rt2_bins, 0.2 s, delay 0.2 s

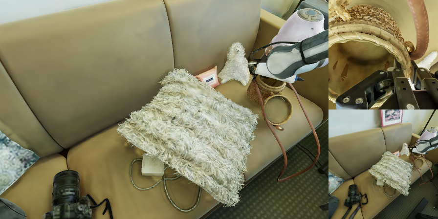R 692 -337 111, 21 -17 -96, 78 62 6, 15. Camera 389 382 679, 50 -36 -78, -54 -84 4

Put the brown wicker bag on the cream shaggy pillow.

0 129 147 158 128 128 128 254
